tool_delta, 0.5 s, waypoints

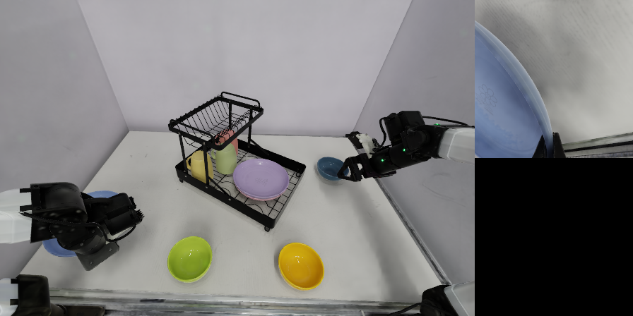R 360 443 445, -25 85 46, -95 -12 -29, 90. L -335 505 246, -33 89 31, 63 46 -63, 5. Camera 591, 1 66 76, 100 -1 0

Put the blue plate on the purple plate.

R496499503500503498499 L593570409497523544495
